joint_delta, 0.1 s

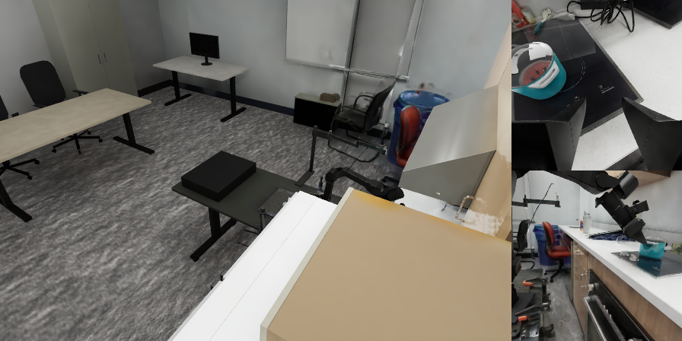R joints 15 95 83 -34 14 21, 453 76 297, 72 -6 -69, -17 -98 -8, 45. Camera 915 -1301 1473, -64 54 -55, 64 77 0

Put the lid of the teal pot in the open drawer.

R560582632464524482505
